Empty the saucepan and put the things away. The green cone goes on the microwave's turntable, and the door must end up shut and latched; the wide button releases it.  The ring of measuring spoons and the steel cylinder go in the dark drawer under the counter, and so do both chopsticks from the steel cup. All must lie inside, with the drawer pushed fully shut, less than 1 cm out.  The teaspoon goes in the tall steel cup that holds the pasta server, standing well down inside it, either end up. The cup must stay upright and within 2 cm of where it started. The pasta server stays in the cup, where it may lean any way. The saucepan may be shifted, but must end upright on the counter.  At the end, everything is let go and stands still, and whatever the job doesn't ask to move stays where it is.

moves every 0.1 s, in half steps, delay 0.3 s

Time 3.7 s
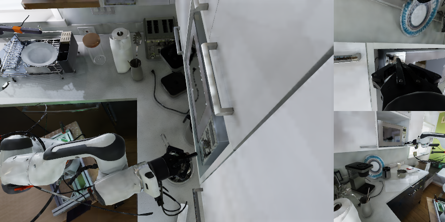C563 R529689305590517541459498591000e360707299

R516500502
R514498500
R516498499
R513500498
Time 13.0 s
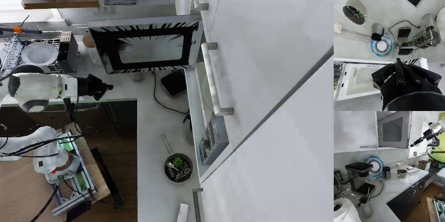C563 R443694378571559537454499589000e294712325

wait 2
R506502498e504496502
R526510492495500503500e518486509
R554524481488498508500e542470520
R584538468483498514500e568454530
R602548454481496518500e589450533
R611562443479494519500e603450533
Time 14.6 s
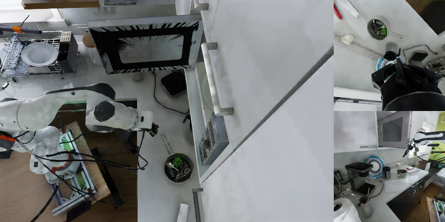C563 R495739341541589518442510581000e348698335

R537610404496488519500e595536473
R523592422498492516500e573534473
R515566447499494513500e556528480
R508538473498496508500e533518488
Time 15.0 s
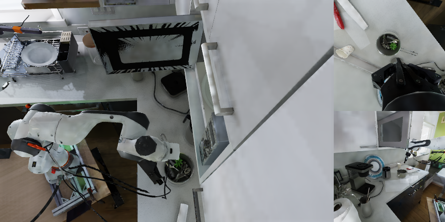C563 R506767316523596515434503575000e372703331

R503510493e512508497
R498496501
R498496501
hold
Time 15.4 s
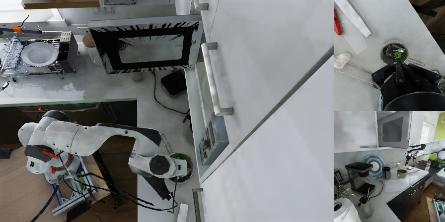C563 R509777308516598515432500574000e381707328

hold
hold
hold
hold
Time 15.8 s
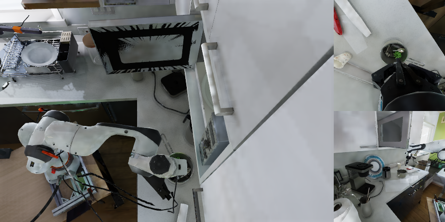C563 R508776308516598515432500574000e381707328

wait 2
R509524518510488501540
R519546536518476502540
R520540527517484501540
R522532522516484502540
R517530537520476501540
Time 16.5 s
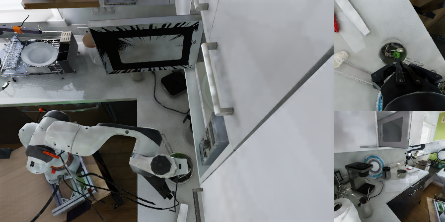C563 R510781313513597522426495567012e383709327

R517532529517484503538
R522538519514486500530
R515522526514482500521
R514526529516482502512
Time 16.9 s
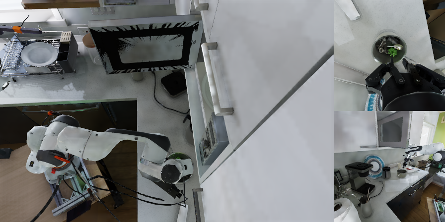C563 R514790318507594534419486557047e391715325

R513522513510490501500
R509512511509494499500
R506506513509492499500
R508514516508490502500
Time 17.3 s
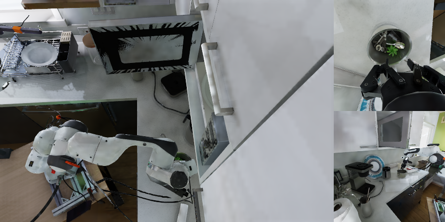C563 R517796323503591542414481547068e398721322

R509516511507492500500
R508508509507494500500
R506504508507496500500
R506508508507494500500
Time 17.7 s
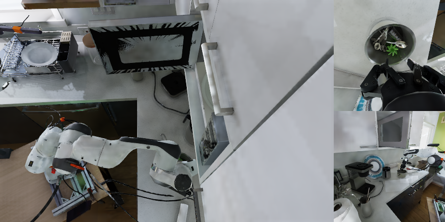C563 R518798325499589547411478540068e401725321

R508510509506494498500
R504504507
R502498503
hold
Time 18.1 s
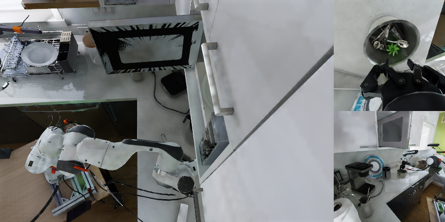C563 R519800327497587550410476536068e404728320

hold
hold
hold
hold
hold
